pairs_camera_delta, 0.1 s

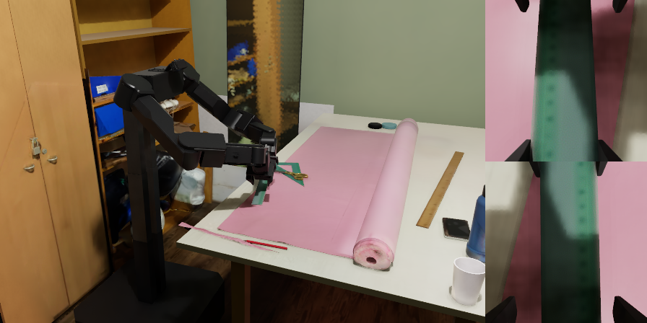R 75 87 1828, 8 66 75, 98 7 -17, 59. L 96 70 1930, -11 92 -37, -99 -5 16, 40. Camera 796, 0 -94 -34

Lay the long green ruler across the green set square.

R: position x=-9 y=-6 z=-31 rotation rx=-0.4 ry=+1.9 rz=+0.5 grip=+1 | L: position x=+2 y=-2 z=+2 rotation rx=-0.1 ry=-0.5 rz=-0.2 grip=-40
